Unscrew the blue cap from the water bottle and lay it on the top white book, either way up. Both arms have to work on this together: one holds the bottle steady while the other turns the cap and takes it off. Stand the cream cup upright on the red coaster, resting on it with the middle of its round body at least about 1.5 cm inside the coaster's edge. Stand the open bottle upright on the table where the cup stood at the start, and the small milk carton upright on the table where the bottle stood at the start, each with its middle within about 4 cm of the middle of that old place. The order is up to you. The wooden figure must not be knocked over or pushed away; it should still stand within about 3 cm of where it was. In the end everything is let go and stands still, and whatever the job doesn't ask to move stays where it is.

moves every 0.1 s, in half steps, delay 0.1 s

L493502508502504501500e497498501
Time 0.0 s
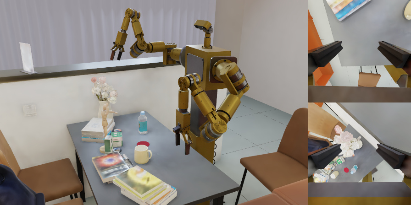C521 R421616786468594492537520591092e474582765 L535694576502600499462501593092e572646551

L470508530503514503500e490496505
L443516558506528508500e477492511
L419522584509542512500e467488516
L405526604510552514500e459484519
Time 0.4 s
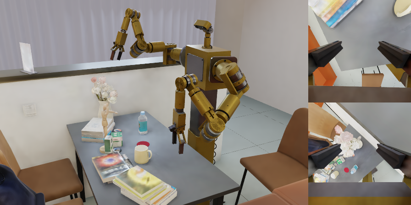C521 R421616786468594492537520591092e474582765 L524698587497600504484495599092e568644552

L397530616508556518500e454480522
L395532620505560521500e453478526
L401532615503562522500e452476527
L411532611500560523500e455476526
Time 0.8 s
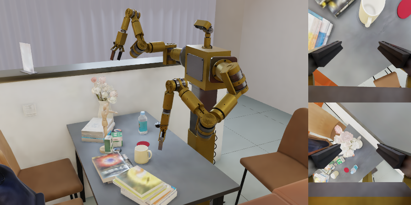C521 R421617786468594492537520591092e474582765 L503704613486598514531491595092e559640557

L423530598498554523500e461478526
L437526580498546518500e466482524
L456520558497534514500e474486518
L473510535499518510500e486492510
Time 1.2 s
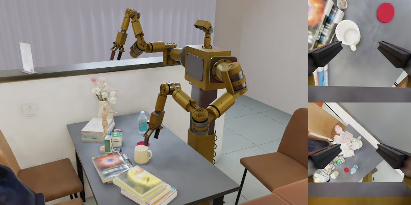C521 R421617786468594493537520591092e474582765 L490710630478596519563499578092e553637561

L489504513501506504500e497498503
hold
hold
hold
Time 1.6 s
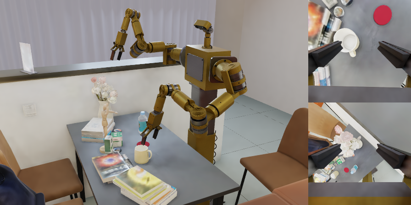C521 R421617786468594493537520591092e474582765 L488711632477595520566500576092e551636562

hold
L494510500500498500460
L489520500500498500460
L489526500500500500460
L489528500500500500478
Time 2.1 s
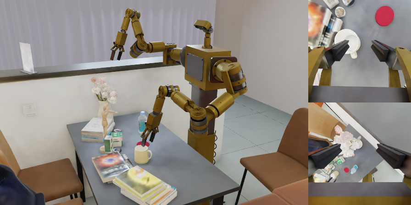C521 R421617786468594493537520591092e474582765 L486713632476595520565501576054e551637562

L490528499501498498494
L492526499
L492522499
L496514501
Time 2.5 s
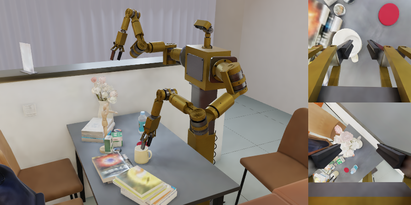C521 R421617786468594493537520591092e474582765 L484718631476595520564500577040e551638563

L499506502500500500460
L500502500500500500460
L500502500500500500473
L500502500500500500493
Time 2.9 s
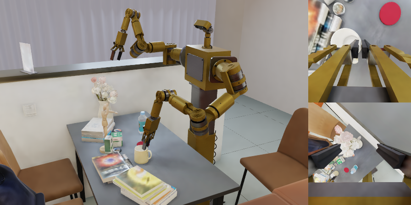C521 R421617786468594493537520591092e474582765 L483719631476595520565500576005e551639564

L500500500500500500495
L500500500500500500495
L500500500500500500495
L500488500
L500476500
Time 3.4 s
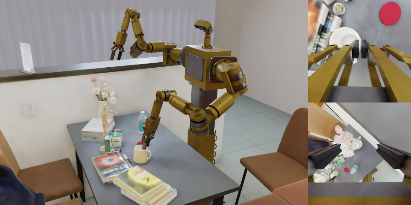C521 R421617786468594493537520591092e474582765 L484719631477595519565500576005e551638564

L500472500
L496468501
L496468501
L496468501
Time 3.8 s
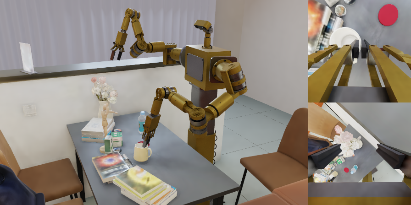C521 R421617786468594493537520591092e474582765 L484714631477595519564500577005e550637563

L497472501
L497484501
L497494501
hold
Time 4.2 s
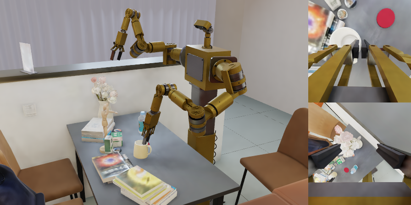C521 R421617786468594493537520591092e474582765 L484710631477595519564500577005e548634564

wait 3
L499500532500510500495e484494515
L503504611503534499495e450482556
L510504693503556499495e416466604
L518500721500566500495e407450635
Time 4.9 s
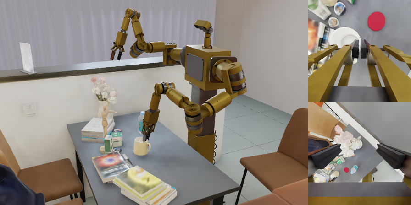C521 R421617786468594493537520591092e474582765 L485711646481595524576499565005e543632571

L522496695499562504495e425446632
L516494627499540504495e456460595
L506496553497516501495e483480543
L500498513
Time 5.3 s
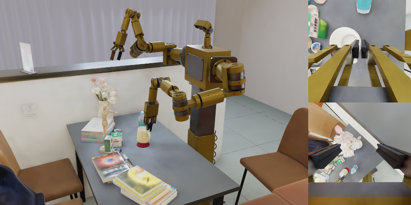C521 R421617786468594493537520591092e474582765 L489711679490595529594499534005e530624592

hold
hold
hold
L500512500
L501524498
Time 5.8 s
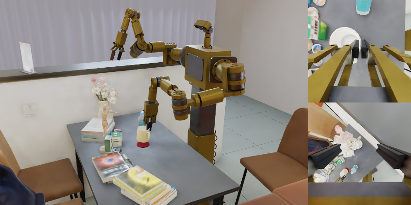C521 R421617786468594493537520591092e474582765 L488711680490595529594500533005e530624593

L501528498
L503526499
L502522501
L500520500499500502495
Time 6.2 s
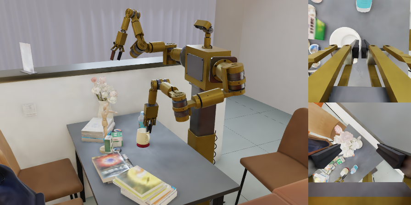C521 R421617786468594493537520591092e474582765 L488716680490595529594500533005e530626593

L501518498
L503512499500500500530
L503504499500500500530
L502502501500500500524
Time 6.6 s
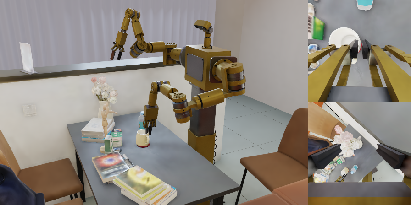C521 R421617786468594493537520591092e474582765 L488718680489595528594501533019e531628593

L500502500501500498506
hold
hold
hold
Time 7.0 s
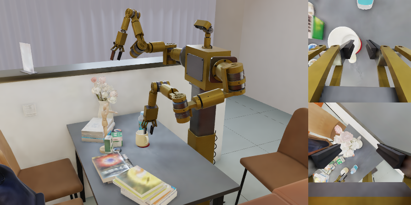C521 R421617786468594493537520591092e474582765 L487718679489595528594501533033e531628593

L502488501500500500540
L500476500500500500540
L500470500500500500540
L498470499500500500526
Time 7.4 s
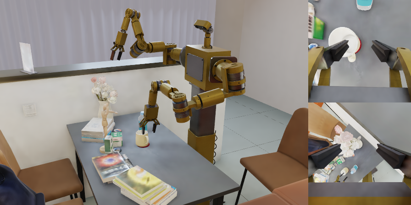C521 R421617786468594493537520591092e474582765 L488716679489595528594501533070e531627593

L497470501502500501514
L497482501502500501506
L498494499
hold
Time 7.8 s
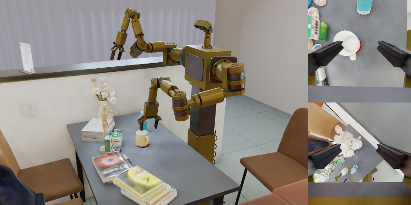C521 R421617786468594493537520591092e474582765 L488712680489595529594501533089e530625593

hold
L500498511502502501500e501506503
L501496539512508502500e504526506
L503494573525514502500e514554507
L502492594533516501500e524578511
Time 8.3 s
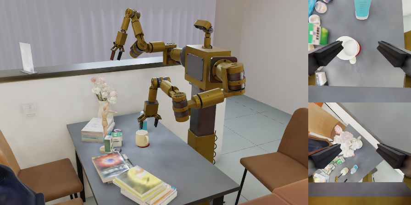C521 R421617786468594493537520591092e474582765 L487710687489592538596500528089e532630593

L500490600541516504500e533594514
L494492593545512505500e546604514
L488500574543506505500e555608518
L483510553540500506500e563602520
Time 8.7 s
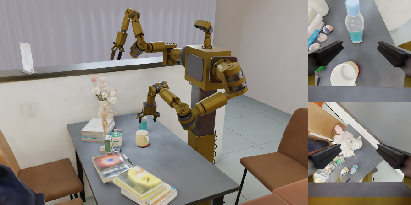C521 R421617786468594493537520591092e474582765 L485707704489578562598500517089e538646595

L483522530534496506500e566594517
L484532509527494503500e562578518
L489532502519492500500e550558514
L496524499511494500500e533534508
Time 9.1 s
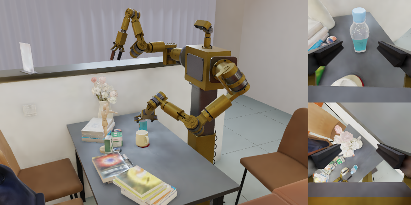C521 R421617786468594493537520591092e474582765 L479711709483560578598501521089e550663599

L503512499e516514504
hold
hold
hold
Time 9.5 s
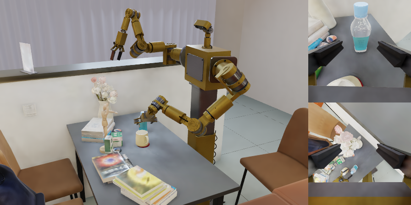C521 R421617786468594493537520591092e474582765 L480712709482559579598501521089e553667600

hold
L499506510
L497514520
L498516525
L498516525
L498516525
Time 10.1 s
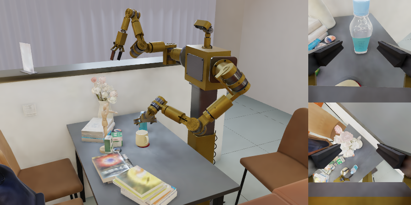C521 R421617786468594493537520591092e474582765 L479714713482559579598501521089e553667603

L498516525
L498518525
L498516525
L496514522
